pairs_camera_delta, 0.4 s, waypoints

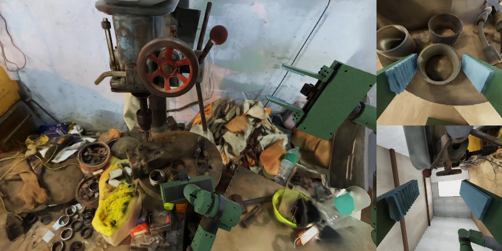R 197 -90 438, -94 -35 2, -29 81 51, 65. L -30 203 736, -22 11 97, 96 -14 23, 68. Camera 918, 4 -77 -63

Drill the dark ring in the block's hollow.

R: position x=+0 y=+0 z=+0 grip=-1 | L: position x=+0 y=-3 z=-6 rotation rx=+0.2 ry=+0.0 rz=+0.1 grip=-1
